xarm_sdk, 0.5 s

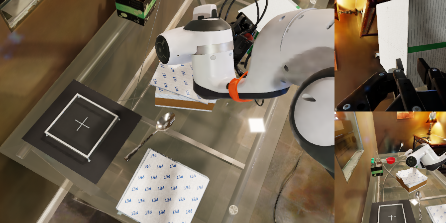R 755 -101 147, 51 -79 -34, -18 29 -94, 27. Camera 151 201 801, 45 -6 -89, -3 -100 6
arm.set_servo_cartesian([754.6, -101.5, 147.0, -110.1, 0.1, -147.5])
arm.set_gripper_position(260)

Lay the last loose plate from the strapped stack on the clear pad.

arm.set_servo_cartesian([770.3, -130.9, 134.7, -110.2, 0.3, -147.7])
arm.set_gripper_position(268)
